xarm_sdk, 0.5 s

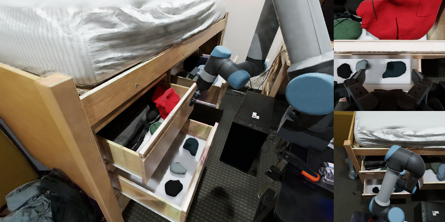R 469 27 -479, 31 7 -95, 21 -98 0, 85. Camera 135 693 0, 49 -63 -60, -78 -62 2
arm.set_servo_cartesian([468.6, 26.5, -479.0, -179.9, -18.6, 12.0])
arm.set_gripper_position(848)

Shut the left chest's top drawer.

arm.set_servo_cartesian([464.5, 6.1, -516.7, -179.9, -18.2, 12.0])
arm.set_gripper_position(850)
